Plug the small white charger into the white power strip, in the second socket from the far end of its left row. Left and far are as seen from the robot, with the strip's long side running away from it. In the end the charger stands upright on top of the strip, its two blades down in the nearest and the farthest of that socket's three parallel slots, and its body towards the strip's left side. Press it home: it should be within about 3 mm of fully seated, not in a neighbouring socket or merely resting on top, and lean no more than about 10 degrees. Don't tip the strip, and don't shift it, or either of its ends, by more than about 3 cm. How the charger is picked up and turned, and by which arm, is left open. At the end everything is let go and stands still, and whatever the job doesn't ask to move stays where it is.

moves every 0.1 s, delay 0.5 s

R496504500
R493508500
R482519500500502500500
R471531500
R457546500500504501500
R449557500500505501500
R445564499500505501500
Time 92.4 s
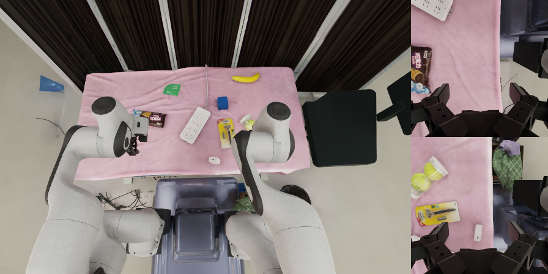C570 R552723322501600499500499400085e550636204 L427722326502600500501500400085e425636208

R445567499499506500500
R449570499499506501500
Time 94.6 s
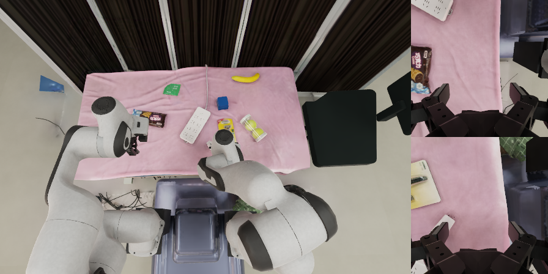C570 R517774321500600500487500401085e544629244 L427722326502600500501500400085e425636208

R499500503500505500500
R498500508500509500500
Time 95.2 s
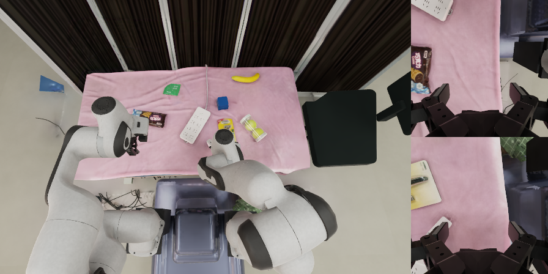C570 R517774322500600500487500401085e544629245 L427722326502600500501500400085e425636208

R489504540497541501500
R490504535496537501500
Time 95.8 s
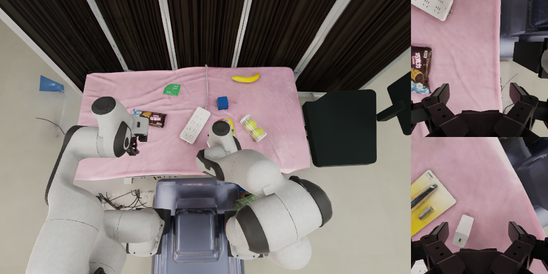C570 R514773334500600503446503416085e543630253 L427722326502600500501500400085e425636208

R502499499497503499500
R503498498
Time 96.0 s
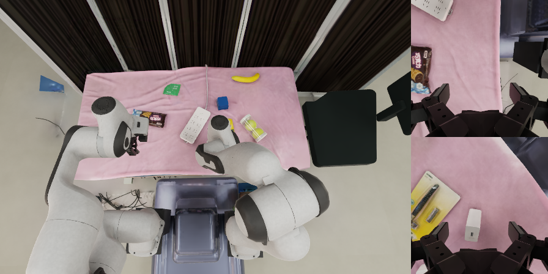C570 R512773339499600503432502427085e543631258 L427722326502600500501500400085e425636208

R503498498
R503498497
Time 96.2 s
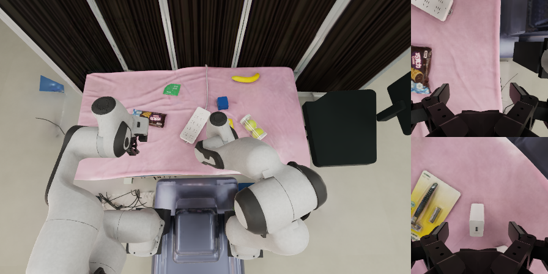C570 R511774342499600502425501434085e543632262 L427722326502600500501500400085e425636208

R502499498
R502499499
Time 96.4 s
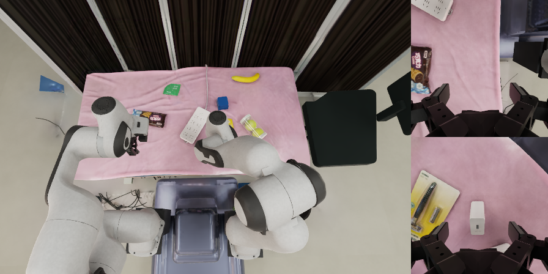C570 R511774343499600502423500436085e543633263 L427722326502600500501500400085e425636208

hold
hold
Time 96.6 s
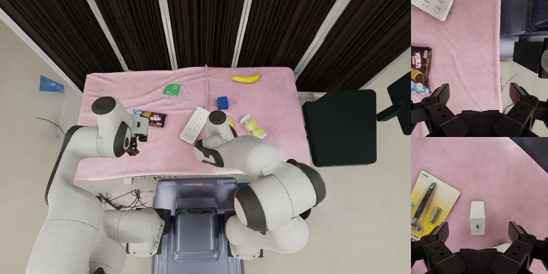C570 R511774343499600501423500437085e543633263 L427722326502600500501500400085e425636208

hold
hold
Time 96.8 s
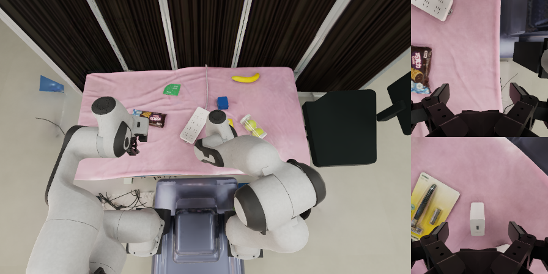C570 R511774342500600500422500437085e543633263 L427722326502600500501500400085e425636208

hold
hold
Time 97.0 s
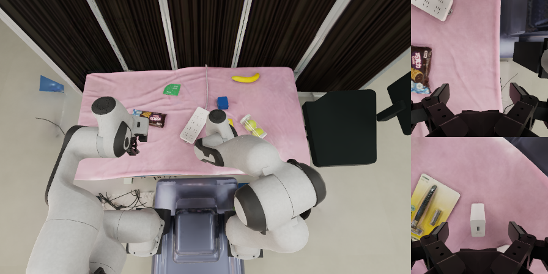C570 R511774342500600499422500437085e543633263 L427722326502600500501500400085e425636208

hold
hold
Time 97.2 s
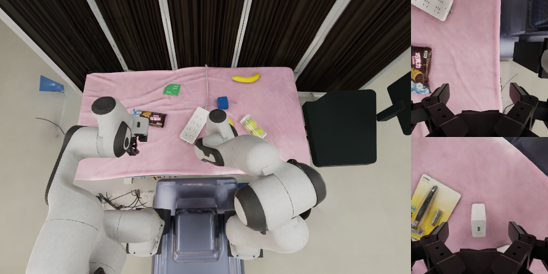C570 R512774342500600499422500437085e543633263 L427722326502600500501500400085e425636208

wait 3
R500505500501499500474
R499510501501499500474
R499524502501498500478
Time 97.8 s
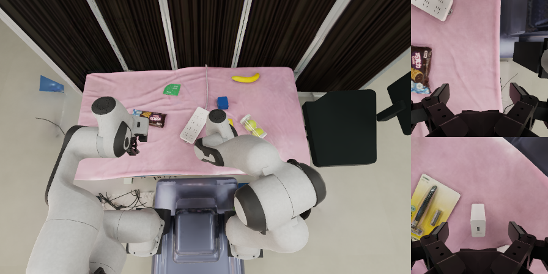C570 R511774342500600499422500437085e543633263 L427722326502600500501500400085e425636208

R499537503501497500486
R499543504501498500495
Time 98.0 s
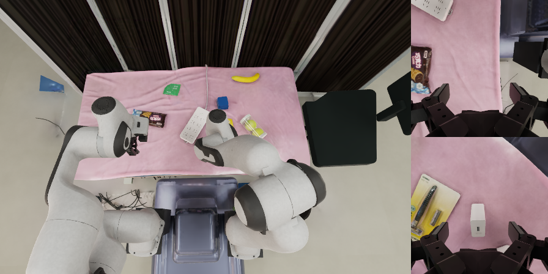C570 R511774342500600499422500437085e543633263 L427722326502600500501500400085e425636208

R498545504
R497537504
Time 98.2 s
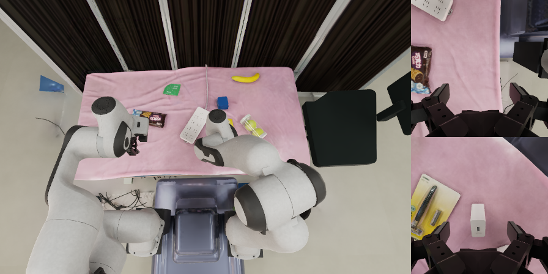C570 R511774342500600499422500437077e543633263 L427722326502600500501500400085e425636208

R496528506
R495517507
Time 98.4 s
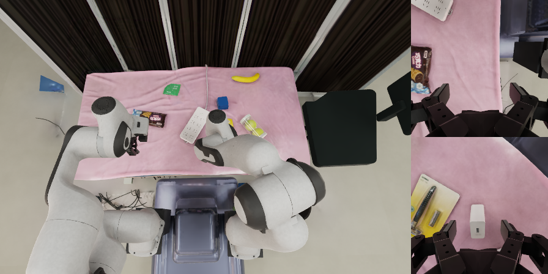C570 R511776342501600499423500436062e543633265 L427722326502600500501500400085e425636208

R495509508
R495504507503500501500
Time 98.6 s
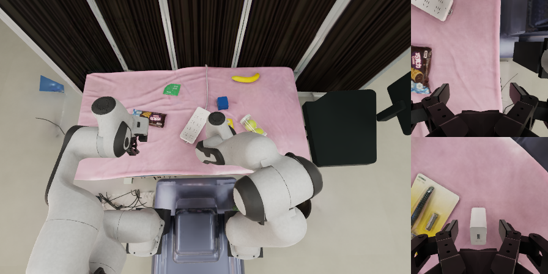C570 R512781342501600499424500435059e543635270 L427722326502600500501500400085e425636208

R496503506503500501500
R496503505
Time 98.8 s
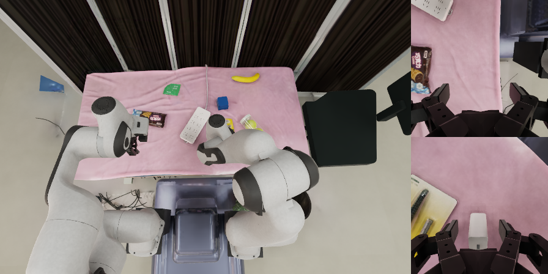C570 R512786341501600498424500435059e543637274 L427722326502600500501500400085e425636208

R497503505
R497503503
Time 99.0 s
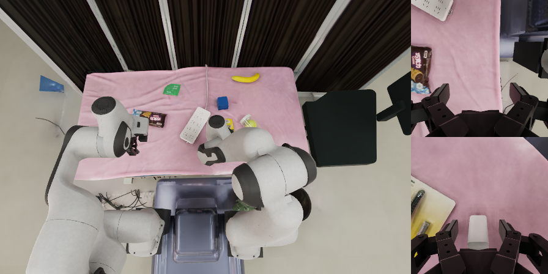C570 R512789341501600497424499435059e543638276 L427722326502600500501500400085e425636208

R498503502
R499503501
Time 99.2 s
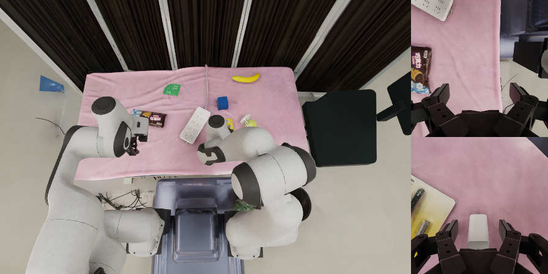C570 R512789342501600498424499435059e543638277 L427722326502600500501500400085e425636208

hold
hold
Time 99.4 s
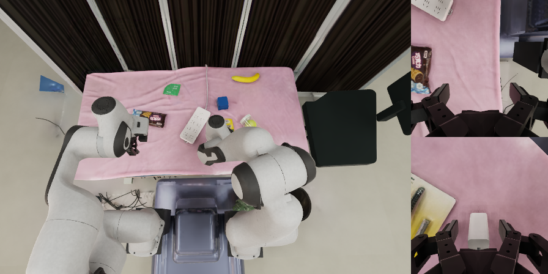C570 R512789342501600499424500435059e543638277 L427722326502600500501500400085e425636208

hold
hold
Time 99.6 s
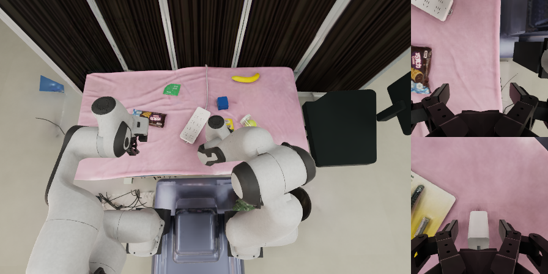C570 R511789343501600500424500435059e543639278 L427722326502600500501500400085e425636208

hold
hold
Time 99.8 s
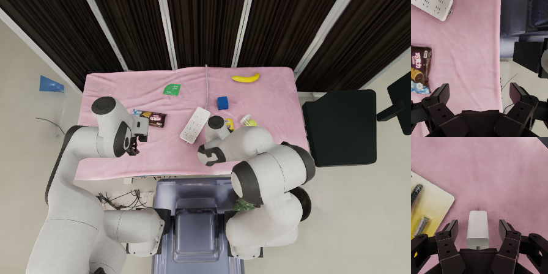C570 R511790343500600500424500435059e543639278 L427722326502600500501500400085e425636208

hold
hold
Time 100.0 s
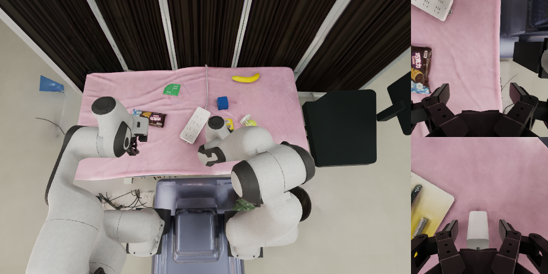C570 R511790343500600500424500435059e543639278 L427722326502600500501500400085e425636208

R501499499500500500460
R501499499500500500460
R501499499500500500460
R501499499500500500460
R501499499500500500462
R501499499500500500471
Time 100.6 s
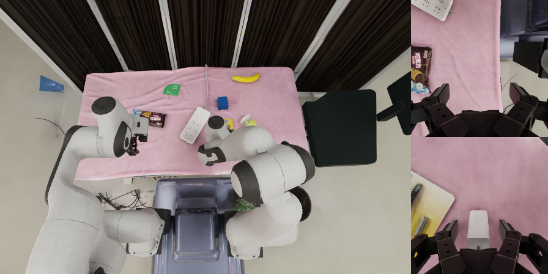C570 R511790343500600500424500435057e543639278 L427722326502600500501500400085e425636208

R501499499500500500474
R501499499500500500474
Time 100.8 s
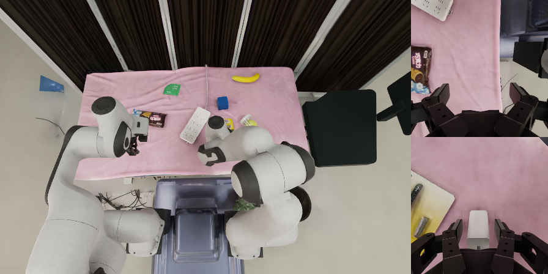C570 R511790343500600500424500435042e543639278 L427722326502600500501500400085e425636208

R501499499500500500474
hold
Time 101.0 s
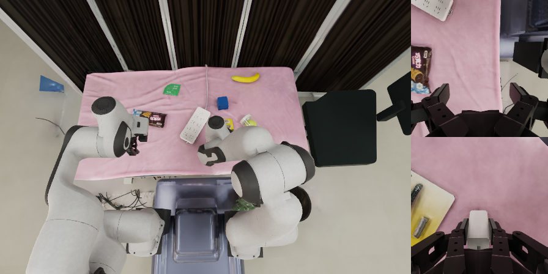C570 R511790343500600500424500435028e543639278 L427722326502600500501500400085e425636208

hold
hold
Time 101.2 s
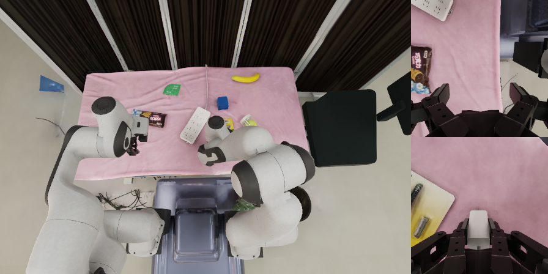C570 R511790343500600500424500435026e543639278 L427722326502600500501500400085e425636208

hold
R500493499
R500486499
R497468502501499501490
R495453504501497502490
R485451517504493504490
R476456529508489507490
R468472539510486510490
R464487544510484512490
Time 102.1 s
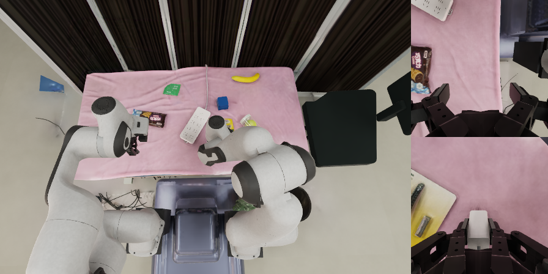C570 R511789344500600501423500436026e543638277 L427722326502600500501500400085e425636208

R461498549511483514490
R460505553511482516490
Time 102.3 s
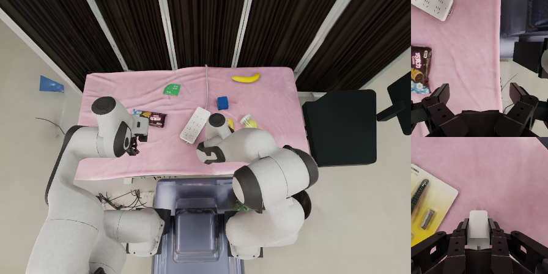C570 R510783345498600502424500435026e543637273 L427722326502600500501500400085e425636208

R458509556510483516490
R457510558509484516490
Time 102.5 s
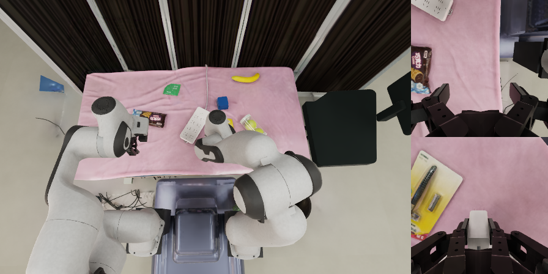C570 R507776350495600507428501431026e543635269 L427722326502600500501500400085e425636208

R460514554506488513490
R462518549504491511490
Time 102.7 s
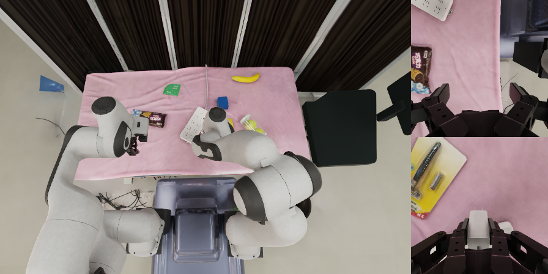C570 R502772355489599512433502426026e543635270 L427722326502600500501500400085e425636208

R469520537502495508490
R475520527501497506490
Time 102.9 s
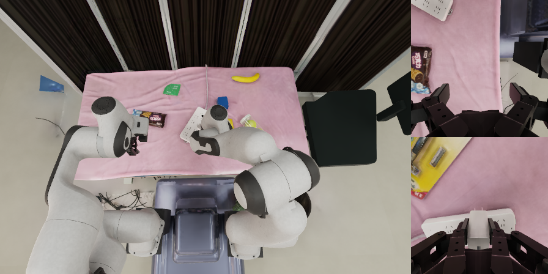C570 R497772361481597517440502420026e544637274 L427722326502600500501500400085e425636208

R481515518501498504490
R486510512501498502490
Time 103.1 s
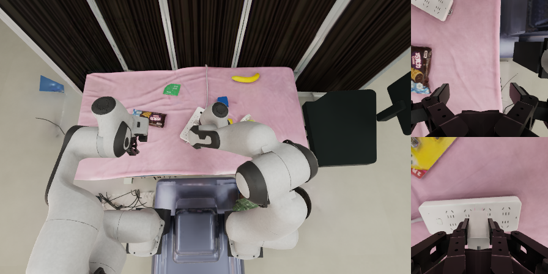C570 R492772368474595519446502416026e546640280 L427722326502600500501500400085e425636208

R490505509
R492503508
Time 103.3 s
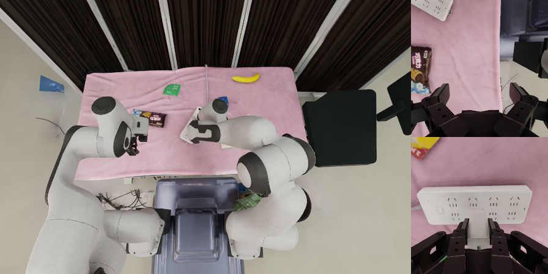C570 R488774374469593519450501414026e547644286 L427722326502600500501500400085e425636208

R493503508
R494503507
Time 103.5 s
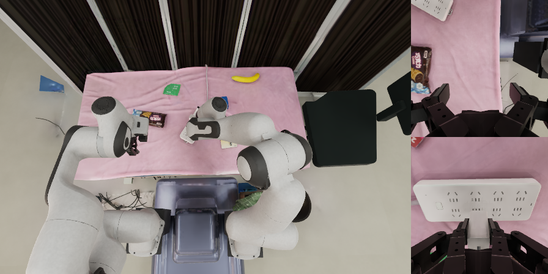C570 R486777377467592519450500413026e548647290 L427722326502600500501500400085e425636208

R495504506
R496503504
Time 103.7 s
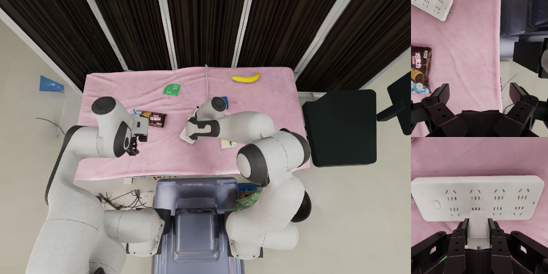C570 R485778378466592519450499413026e548648292 L427722326502600500501500400085e425636208

R498503503
hold
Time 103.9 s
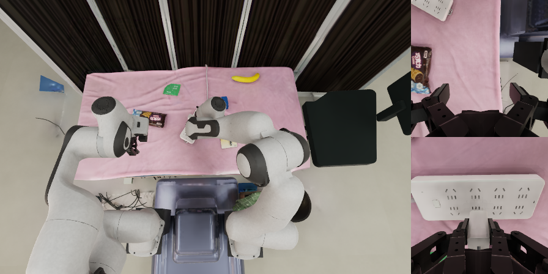C570 R484778378466592519451499413026e548648292 L427722326502600500501500400085e425636208

hold
hold
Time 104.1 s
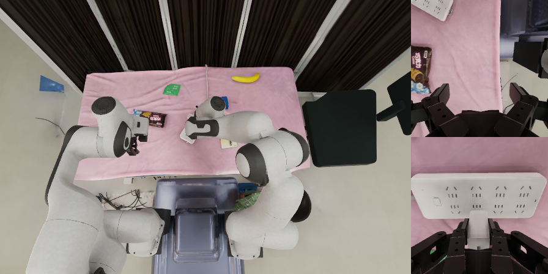C570 R483778379466592519451500413026e547648292 L427722326502600500501500400085e425636208

R500498499
R500498499
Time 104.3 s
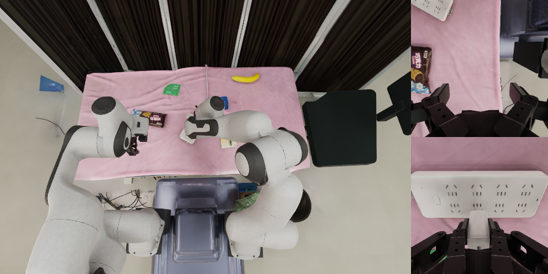C570 R483778379465592519452500412026e547649293 L427722326502600500501500400085e425636208

R500498498
R500498498
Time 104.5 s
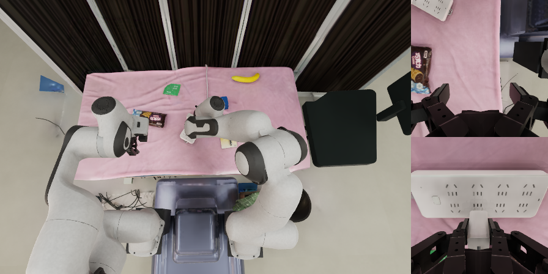C570 R483779380465592519452500412026e547650294 L427722326502600500501500400085e425636208

R501498498
R501498499
R501498499
R500502500
R499506501
R499506502
R499508502
R499509502
R499510502
R499511502
R499511502
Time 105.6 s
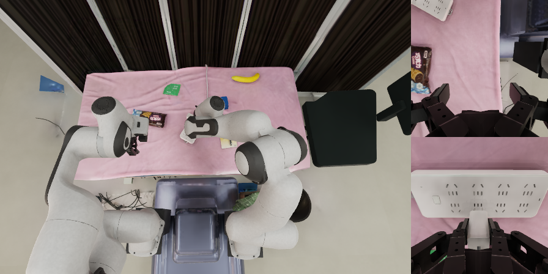C570 R482779380465592519452500412026e547650294 L427722326502600500501500400085e425636208

R499512502
R499512503
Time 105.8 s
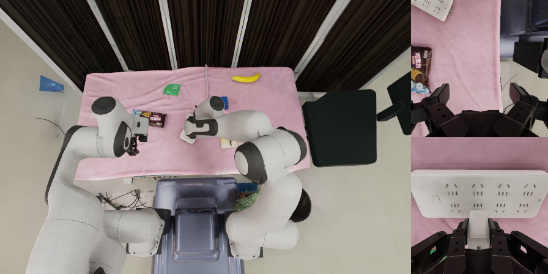C570 R482779380465592519452500412026e547650294 L427722326502600500501500400085e425636208

R499512503
R499510503
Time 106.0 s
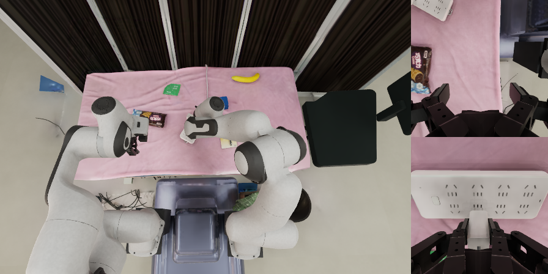C570 R482780380465592519452500412026e547650294 L427722326502600500501500400085e425636208

R499508503
R499507503
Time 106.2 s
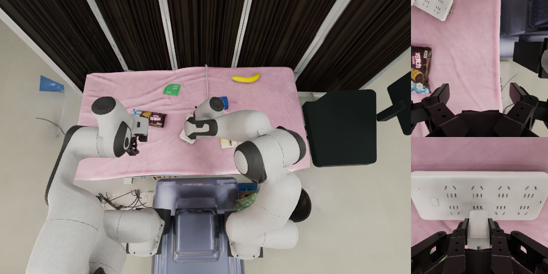C570 R482781380465592519452500412026e547651295 L427722326502600500501500400085e425636208

R499506503
R499506502
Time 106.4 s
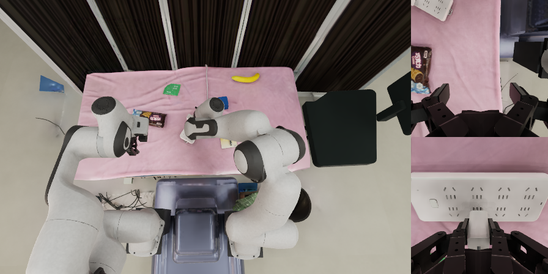C570 R482782379465592519452500412026e547651295 L427722326502600500501500400085e425636208

R499504501
R500502501
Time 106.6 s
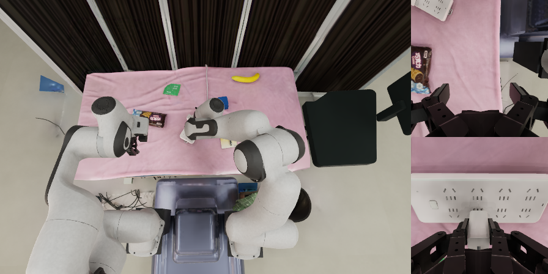C570 R483782380465592520452501412026e547651296 L427722326502600500501500400085e425636208

hold
hold
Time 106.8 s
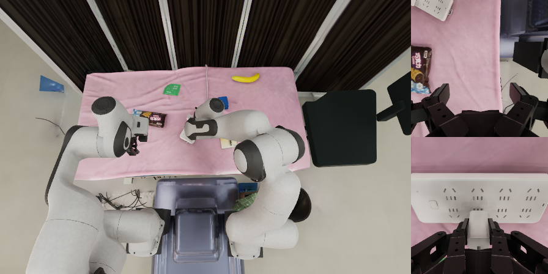C570 R482783380465592520452500412026e547652296 L427722326502600500501500400085e425636208

hold
R500504499
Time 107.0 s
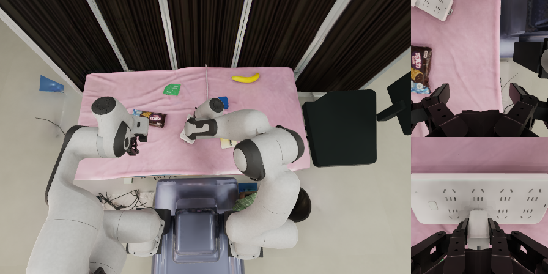C570 R482784380465592519452500412026e546652297 L427722326502600500501500400085e425636208

R501510497
R501515496
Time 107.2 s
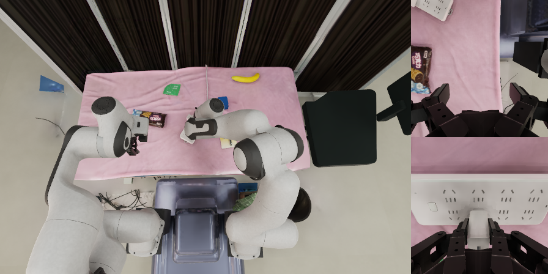C570 R482784380465592519452500412026e546653297 L427722326502600500501500400085e425636208

R501519494
R502522493
R502525492
R502526491
R503527491
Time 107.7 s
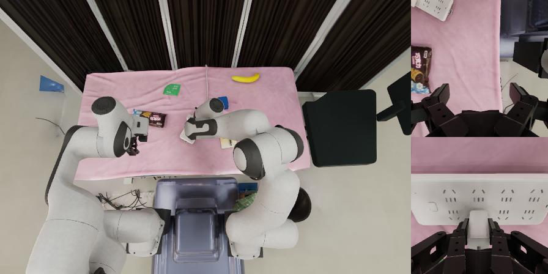C570 R482784380465592519452500412026e546653297 L427722326502600500501500400085e425636208

R504527490
R504528489
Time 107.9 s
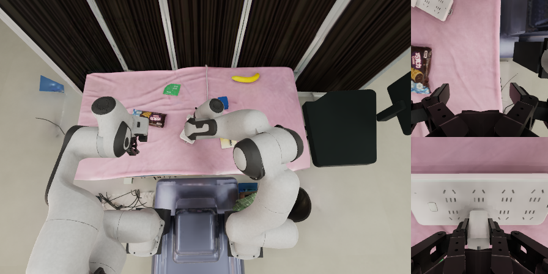C570 R482784380465592520452501413026e546653297 L427722326502600500501500400085e425636208

R504529489
R504531489497499500490
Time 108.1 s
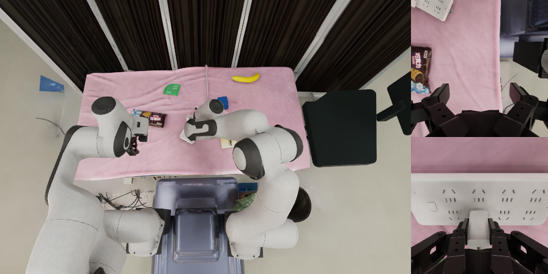C570 R482785380465591521451501413026e546653298 L427722326502600500501500400085e425636208

R505533488497499500490
R505534488497499500490
